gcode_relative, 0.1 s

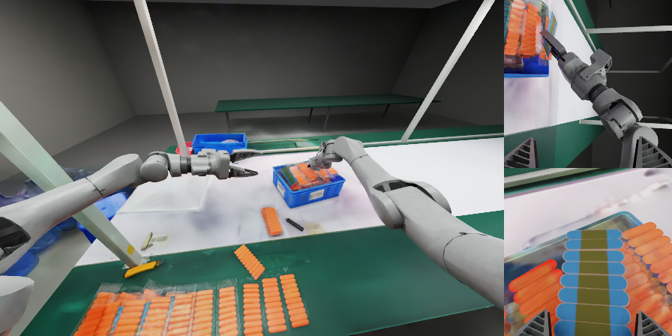R 835 -354 210, 69 -16 -70, -23 -97 -1, 69. L 536 21 426, 34 -92 -19, 8 -18 98, 81. Base. Camera 54 24 733, 83 3 -56, 2 -100 -2

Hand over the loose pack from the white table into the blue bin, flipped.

T1 G91 G1 X-0.4 Y-0.6 Z-0.2 A0.0 B0.0 C0.0 S56.5
T2 G91 G1 X0.0 Y0.0 Z0.0 A0.0 B0.0 C0.0 S82.0
